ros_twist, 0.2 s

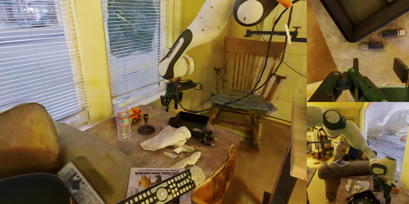R 683 -92 58, 2 -1 -100, 40 91 0, 60. Camera 203 788 544, 52 -75 -40, -83 -56 -1

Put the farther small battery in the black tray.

twist: {linear: {x: -0.004, y: -0.001, z: -0.031}, angular: {x: 0.00, y: 0.01, z: 0.01}}
gripper: {position: 0.060}
